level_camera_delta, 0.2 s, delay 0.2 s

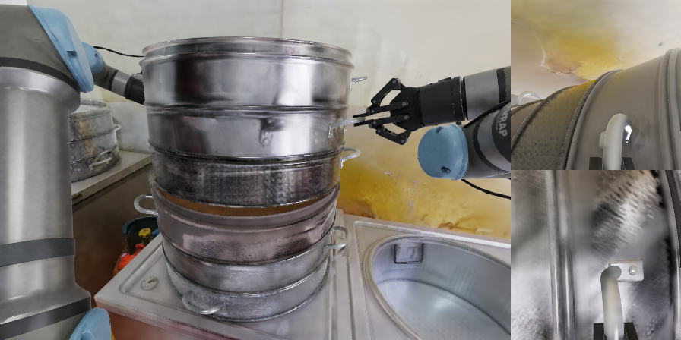R 228 116 537, -72 34 60, 22 94 -27, 11. L -268 156 899, 89 43 18, 46 -87 -20, 12. Camera 581, 0 40 92, 100 0 0

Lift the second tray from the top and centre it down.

R500504501499500500489 L499500499500500500488
